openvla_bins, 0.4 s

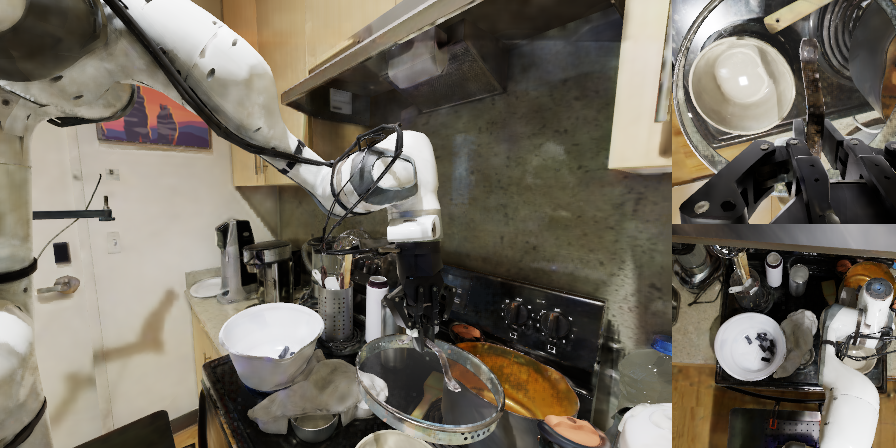R 146 195 449, 3 100 -4, 93 -1 38, 13. Camera 502, -1 -99 -13

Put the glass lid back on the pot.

155 123 152 129 124 133 0
